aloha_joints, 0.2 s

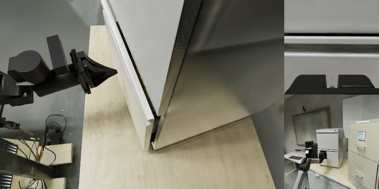R joints 7 129 101 28 -9 0, 662 110 241, 96 28 1, 28 -96 0, 0. Camera 710 -212 713, 5 46 -89, 100 -9 1
[0.123, 2.243, 1.767, 0.485, -0.160, 0.002, 0.00]

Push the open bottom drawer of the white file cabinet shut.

[0.124, 2.221, 1.731, 0.497, -0.156, 0.002, 0.00]
